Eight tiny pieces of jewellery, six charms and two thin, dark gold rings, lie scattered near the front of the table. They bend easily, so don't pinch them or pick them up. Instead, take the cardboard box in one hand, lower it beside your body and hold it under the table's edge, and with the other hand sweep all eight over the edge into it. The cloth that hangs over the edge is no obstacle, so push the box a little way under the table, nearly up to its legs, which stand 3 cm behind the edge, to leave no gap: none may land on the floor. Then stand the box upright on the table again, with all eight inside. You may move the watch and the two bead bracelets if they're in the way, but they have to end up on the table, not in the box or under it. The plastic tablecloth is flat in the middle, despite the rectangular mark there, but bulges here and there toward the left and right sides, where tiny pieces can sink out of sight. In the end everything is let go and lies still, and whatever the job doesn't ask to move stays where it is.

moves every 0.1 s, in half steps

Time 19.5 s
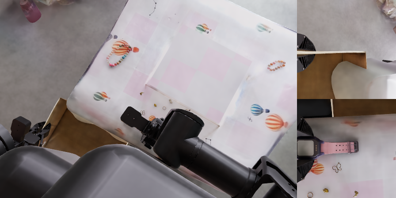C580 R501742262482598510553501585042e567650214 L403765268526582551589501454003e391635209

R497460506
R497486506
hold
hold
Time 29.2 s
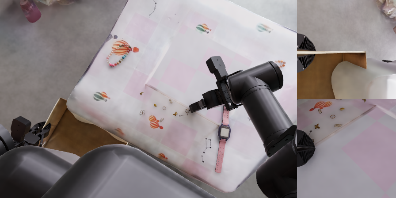C580 R540746283449585483580553528000e567635237 L403765268526582551589501454003e391635209

R488502495
R480500493
R476502488
R473502487
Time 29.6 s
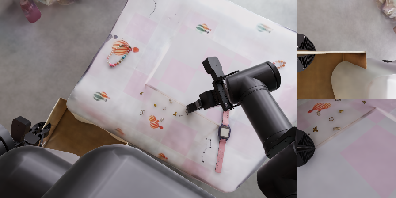C580 R537746282450585484580553528000e568635236 L403765268526582551589501454003e391635209

R470502487
R465502485
R462502484
R461500482
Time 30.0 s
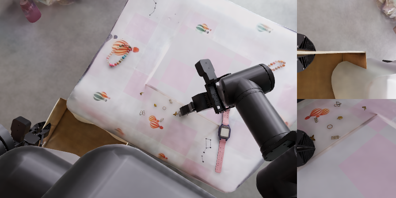C580 R530746280450585484580552528000e568637234 L403765268526582551589501454003e391635209

R462500484
R462502484
R462502484
R459500483498498501500
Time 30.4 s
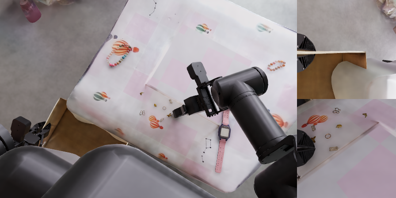C580 R524746277450585483581552528000e567639232 L403765268526582551589501454003e391635209

R459500483
R458500484
R459500483
R458500484499498503500
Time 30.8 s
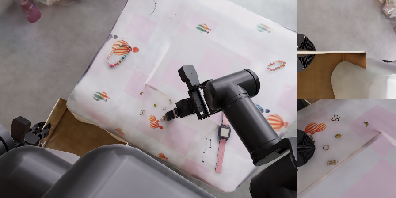C580 R517746275451585483580552529000e566641231 L403765268526582551589501454003e391635209

R457500482
R459500483
R459500483498504501500
R458500484
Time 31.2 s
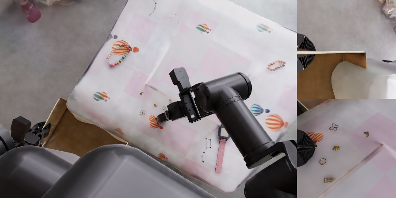C580 R510746273451585483581552528000e564643229 L403765268526582551589501454003e391635209

R457500482499504503500
R459500483499506503500
R459500483499506503500
R460500485
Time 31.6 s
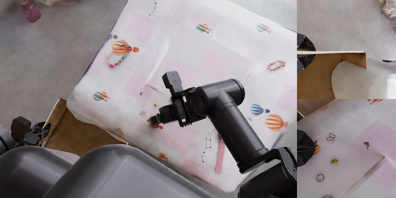C580 R503746270450585485581552525000e562646226 L403765268526582551589501454003e391635209

R458498484498504501500e492506493
R459500483e493506495
R465502485498502501500
R461502487
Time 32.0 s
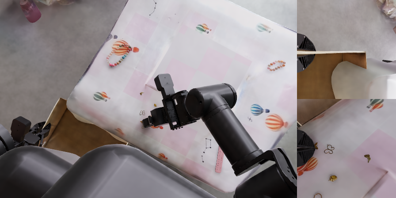C580 R496746268449585486582553523000e560647225 L403765268526582551589501454003e391635209

R458502484499504503500
R460502485
R459502483
R458500484500502500500
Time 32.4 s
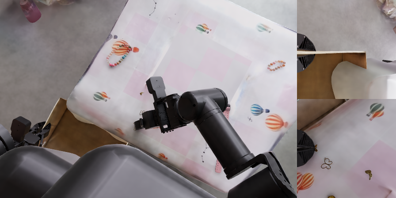C580 R489746266449585487582552522000e556649223 L403765268526582551589501454003e391635209

R458502484
R458502484498504501500e487504498
R461502487e491502500
R470504487
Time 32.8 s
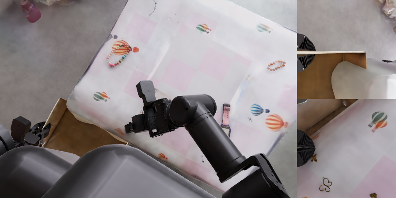C580 R481746264449585488582553520000e553651222 L403765268526582551589501454003e391635209

R469502494500502500500
R462502489
R460502485
R461502487498504501500
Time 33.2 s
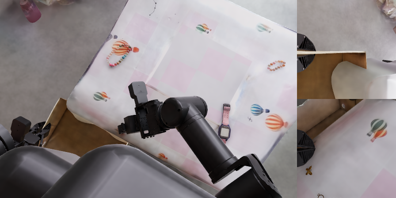C580 R474746263449585489583553519000e550651221 L403765268526582551589501454003e391635209

R461502487
R461502487498504501500
R461502487500504500500
R469504489501508497500
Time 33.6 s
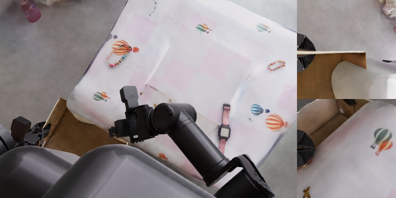C580 R467747260448584489583554516000e547652221 L403765268526582551589501454003e391635209

R470500498502514499500
R480478501501516506500
R498456508501514511500
R523456540505522518500
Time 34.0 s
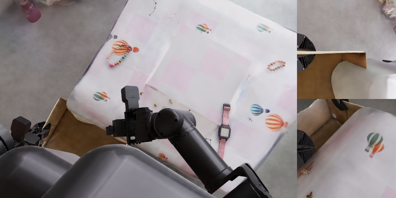C580 R465742262445584496583555509000e549654215 L403765268526582551589501454003e391635209

R528460553508528523500
R543480563508534523500
R542490570507536526500
R550500573506534524500e529496487
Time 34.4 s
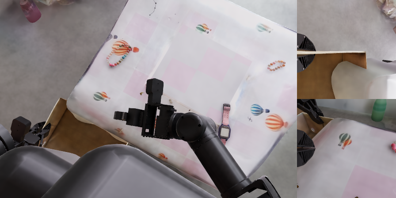C580 R472736275432572515572569495000e558655209 L403765268526582551589501454003e391635209

R554504571506534524500e522496490
R558504575508534523500
R557500581508536523500
R556506575505536522500
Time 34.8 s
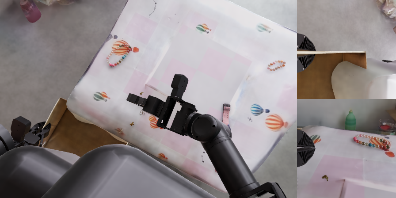C580 R484736294427555539553583483000e560654208 L403765268526582551589501454003e391635209

R551506570506536524500
R541516560505532522500
R533530546503526519500
R525538530502518512500
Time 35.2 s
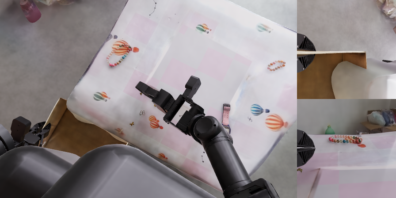C580 R490738304428543555536590477000e555655211 L403765268526582551589501454003e391635209

R524536528503514505500
R514520518501508502500
R506508506
R505500504
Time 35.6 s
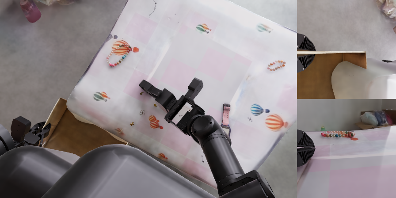C580 R493743307431540560532592476000e550653217 L403765268526582551589501454003e391635209

R501498506
R501496506
R500496504
R500498504
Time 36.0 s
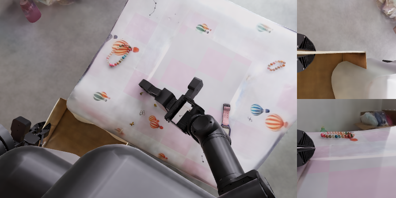C580 R493743307431540560532592476000e550653217 L403765268526582551589501454003e391635209

R501500502
hold
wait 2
R496504502500492500500
R493508504500484500500
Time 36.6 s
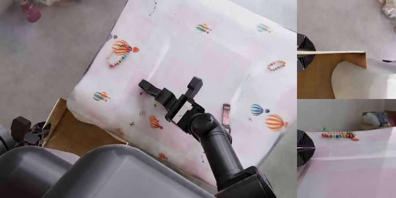C580 R492743307429539558531592477000e549652220 L403765268526582551589501454003e391635209

R500508504498492496500
R506514494501494493500
R502508495e500494509
Re503494510
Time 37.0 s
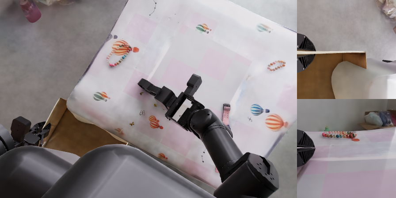C580 R492743308428540556534592478000e549650225 L403765268526582551589501454003e391635209

R504504498
R504502498
R504500500
hold
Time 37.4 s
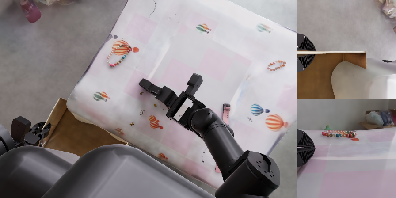C580 R493744308428541556535591479000e550649225 L403765268526582551589501454003e391635209

hold
hold
hold
hold
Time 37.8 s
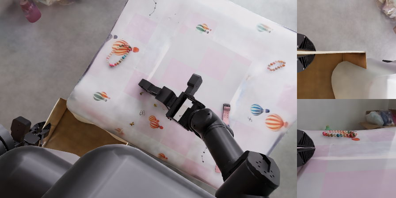C580 R493744307428541556534591478000e550649225 L403765268526582551589501454003e391635209

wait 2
R504502503498510501500
R508504502499522503500
R498508492498516505500
R491510487
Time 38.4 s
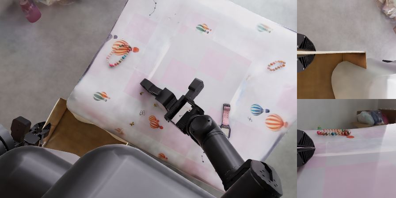C580 R494744308433540562531592475000e552651221 L403765268526582551589501454003e391635209

R495504498
R498504496
R500504496
R500504496
R500504496
R500502496
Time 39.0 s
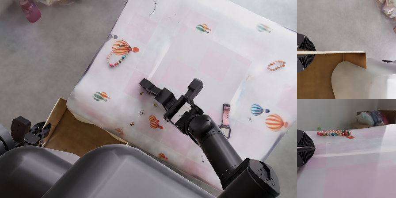C580 R494744308433540563531592475000e551651221 L403765268526582551589501454003e391635209

hold
hold
hold
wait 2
R494502494
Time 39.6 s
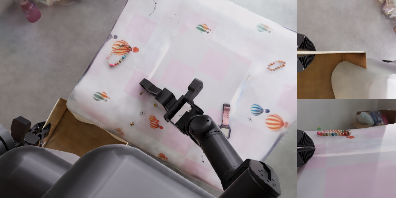C580 R494744308433540563531592474000e551651221 L403765268526582551589501454003e391635209

R491502491500498500500
R488502486
R483502482499496498500
R479502477500494500500
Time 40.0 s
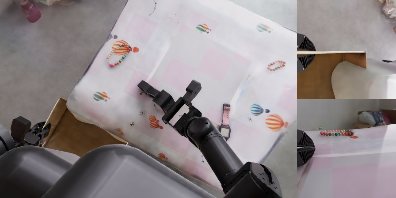C580 R492744306432540562531592475000e552652219 L403765268526582551589501454003e391635209

R477502474500490500500
R475502470500488500500
R471502468500488500500
R469502462500486500500
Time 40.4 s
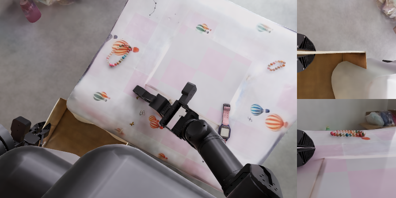C580 R487744301428539557533592478000e553653218 L403765268526582551589501454003e391635209

R467502459499486498500
R470502457499486498500
R470502457500484500500
R470502457500484500500
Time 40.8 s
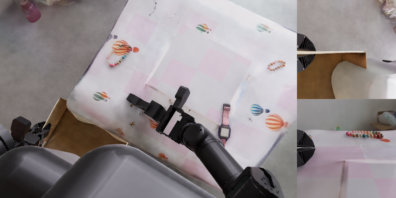C580 R481744293423540549535592481000e554653216 L403765268526582551589501454003e391635209

R473502458500486500500
R475502457500486500500
R474502455500484500500
R475502454499484498500
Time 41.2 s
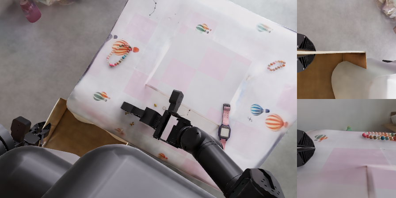C580 R476744285418540542537592485000e555653214 L403765268526582551589501454003e391635209

R477502453499486498500
R480502454500490500500
R480502454498492501500
R481502456
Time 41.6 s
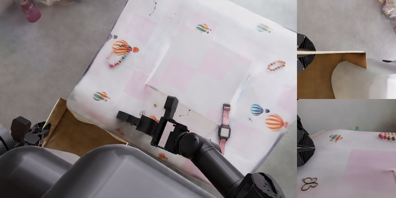C580 R472744277416540536537592487000e557654211 L403765268526582551589501454003e391635209

R481502456500500500500
R480502454
R481502451
R483502455
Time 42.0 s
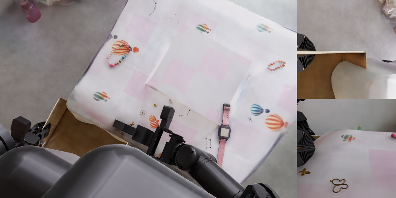C580 R469744269416539537537592487000e559655205 L403765268526582551589501454003e391635209

R481502456
R495482478499502498500e517502464
R512462501e532496467
R532452535502508504500
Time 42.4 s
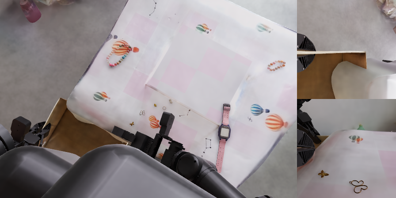C580 R470741265417541538538591485000e563655199 L403765268526582551589501454003e391635209

R542454553504510503500
R562476564502510499500
R577486581503510501500
R589492591504512500500
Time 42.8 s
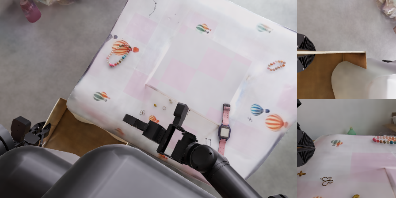C580 R482737276419540543535592482000e568653200 L403765268526582551589501454003e391635209

R590496588504512498500
R586496585504512498500
R585494586504512498500
R568504572502510499500
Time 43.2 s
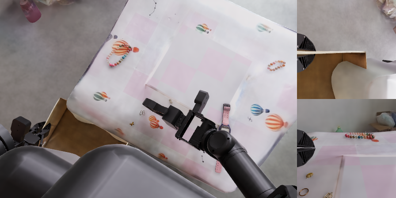C580 R498738290423540550534592479000e569651207 L403765268526582551589501454003e391635209

R553514560502508499500
R533522541
R526524531
R515514519e475502520
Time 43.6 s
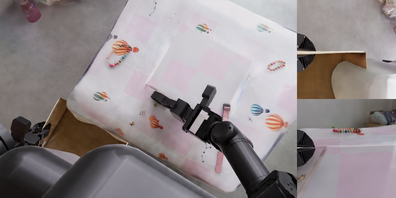C580 R504743296425540552534591479000e564650215 L403765268526582551589501454003e391635209

R508500514e493502504
R502492512
R496498502
R496498502
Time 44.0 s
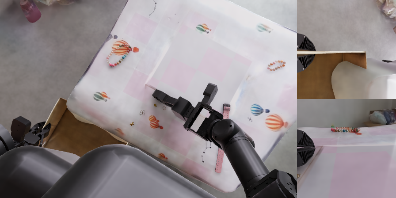C580 R505743297425540552534591479000e563651216 L403765268526582551589501454003e391635209

R497498504
R497498504
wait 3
R501502502
R501506502
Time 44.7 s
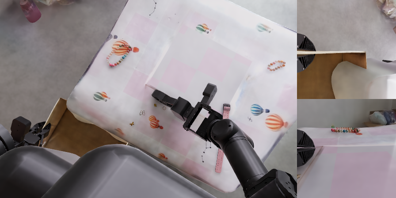C580 R505744297425540552534592479000e563651216 L403765268526582551589501454003e391635209

R501506502
R505506504
R503504501502506499500
R501504497501512497500
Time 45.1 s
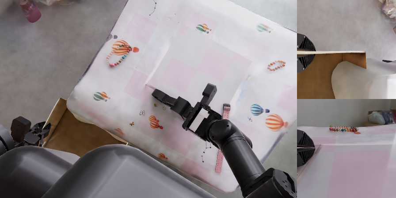C580 R505744298427540555534592479000e562651215 L403765268526582551589501454003e391635209

R493502483498516501500
R486502478498516501500
R484502474499520503500
R483502473499522503500
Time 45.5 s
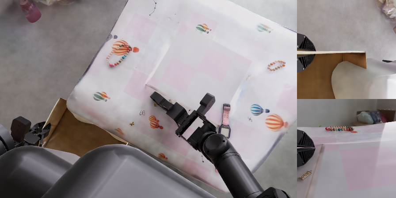C580 R504744295435540565531592474000e563654204 L403765268526582551589501454003e391635209

R479502470498524501500
R477502469498524501500
R469502467499524503500
R469502467498524501500
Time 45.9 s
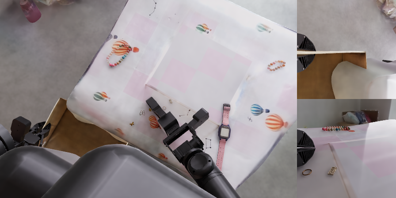C580 R501744292446540574526592470000e560657193 L403765268526582551589501454003e391635209

R461502466498514501500
R457502466
R463502472
R459502470
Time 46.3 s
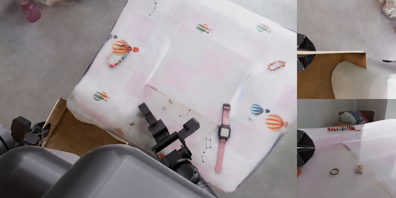C580 R494744286451540578524592468000e555659187 L403765268526582551589501454003e391635209

R456502469498494501500
R456502469498488501500
R457502471498484501500
R456502469498480501500
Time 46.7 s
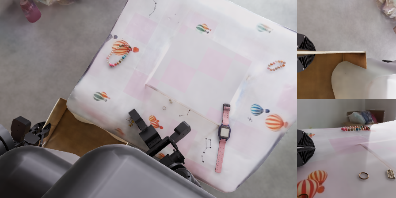C580 R483744280444540573526592470000e553659186 L403765268526582551589501454003e391635209

R462502471500478500500
R470502473499478498500
R471502472499480498500
R470502469501480497500
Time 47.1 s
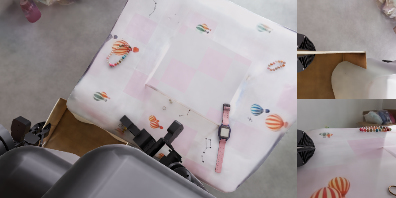C580 R476744273434540564530592474000e555659188 L403765268526582551589501454003e391635209

R469502467500480500500
R473502467500480500500
R476502468501480497500
R477502465501480497500
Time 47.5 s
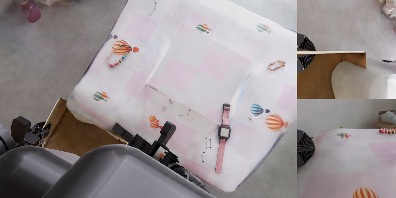C580 R469744266426540554533592478000e556658189 L403765268526582551589501454003e391635209

R497480486499492498500
R520460507500504500500
R544452531503512501500
R556460536500514500500
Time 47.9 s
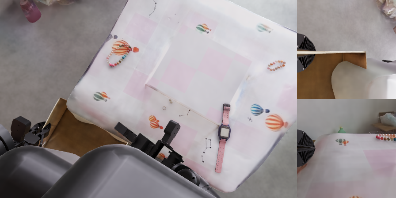C580 R473739267427540555534592478000e561657186 L403765268526582551589501454003e391635209

R577478547500518500500
R589490557501520502500
R601498562500520500500
R606500566501520497500
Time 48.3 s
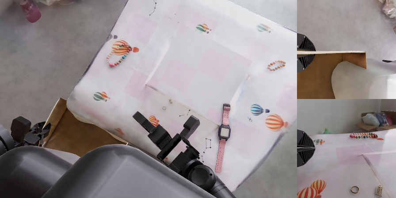C580 R492736278435540565529592472000e567655185 L403765268526582551589501454003e391635209

R608498569502520499500e510496502
R605498569502520499500e505498504
R602502563500522500500
R593504555500520500500
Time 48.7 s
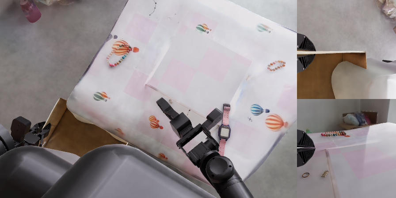C580 R512737291446540574525592469000e569654187 L403765268526582551589501454003e391635209

R578510553502518499500
R562520544502514499500
R540528528499510498500
R535530522499506498500
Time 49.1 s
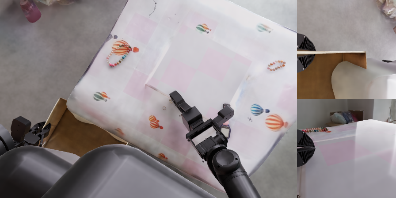C580 R523742297453540578522592467000e567655191 L403765268526582551589501454003e391635209

R517516516
R509504509
R503498505
R500496504
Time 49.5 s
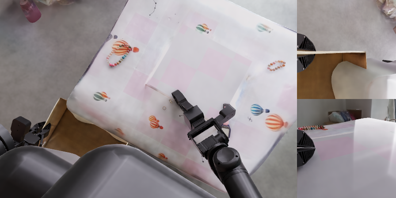C580 R524743298453540579522591466000e566655194 L403765268526582551589501454003e391635209

R501496506
R501496506
R500496504
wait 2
R500504500
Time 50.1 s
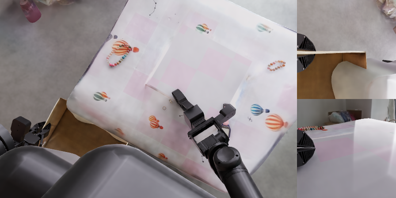C580 R524743299453540579522592467000e566655194 L403765268526582551589501454003e391635209

R500508500
R500510500
R502508499
R498506496
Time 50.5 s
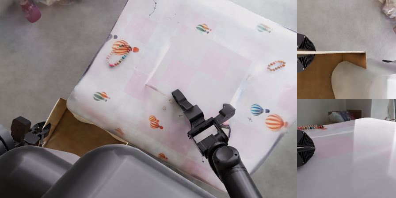C580 R524744299453540579522592467000e565655195 L403765268526582551589501454003e391635209

R493504495
R485504490
R482504487
R473506478500502500500
